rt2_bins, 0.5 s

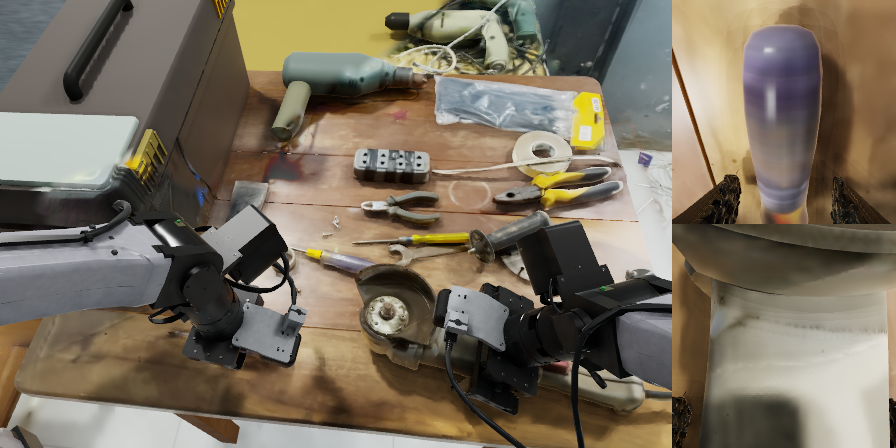R 216 -156 30, 9 48 -87, 98 -19 -1, 94. L 207 145 19, 1 0 -100, -99 13 -1, 46. Camera 12 -47 636, 54 11 -84, 11 -99 -6

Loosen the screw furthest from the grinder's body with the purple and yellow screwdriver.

0 130 128 128 127 126 128 119 128 128 128 128 128 128 255
